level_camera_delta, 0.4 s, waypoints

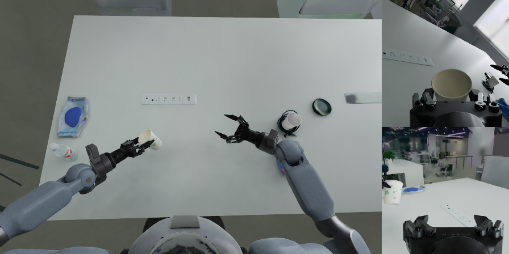R 151 892 339, -83 27 49, 51 0 86, 87. L -160 917 274, 72 36 59, 66 -61 -44, 65. Camera 1090, 2 94 34, 100 -3 0

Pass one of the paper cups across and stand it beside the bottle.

R668492541488509484506 L345509435512498527499
